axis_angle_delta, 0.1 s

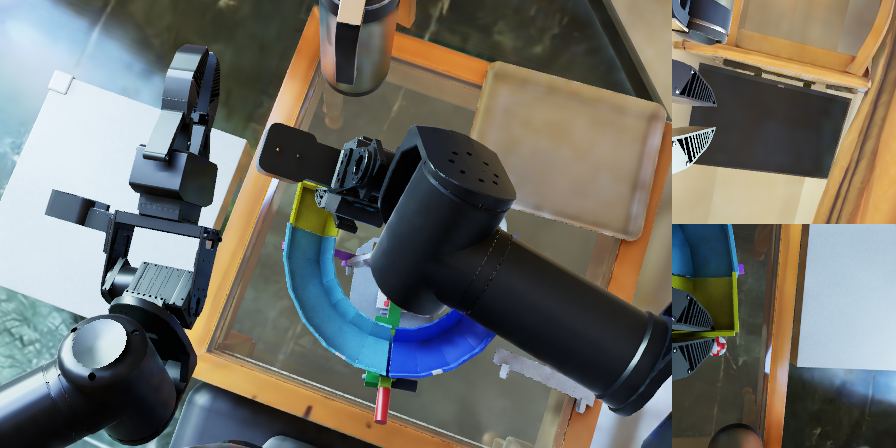R 368 89 224, 8 35 -93, 99 5 10, 4. L 413 240 394, 98 13 12, -14 18 97, 18. Camera 172 16 1086, 18 6 -98, 31 -95 0

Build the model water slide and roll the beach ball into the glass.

right position: 0.1 0.1 -0.2; rotation: 0.84 0.46 0.27 0.1; gripper: 0.0
left position: 0.0 0.0 0.0; gripper: 1.9
